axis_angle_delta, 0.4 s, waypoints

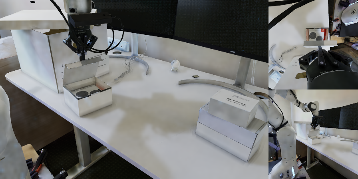R 360 172 191, -1 6 -100, -100 9 2, 0. Camera -13 -528 472, 59 65 -48, 74 -67 0

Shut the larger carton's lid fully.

position: -0.5 -3.8 -4.4; rotation: -0.83 -0.12 0.54 3.9; gripper: 0.0
